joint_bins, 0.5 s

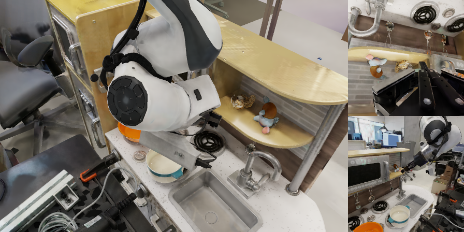R joints 35 15 -33 -137 139 154 -147, 577 28 305, 72 25 -65, -34 94 -1, 0. Camera 211 -333 777, 43 58 -69, 81 -59 0

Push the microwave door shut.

146 135 143 146 149 167 136 1
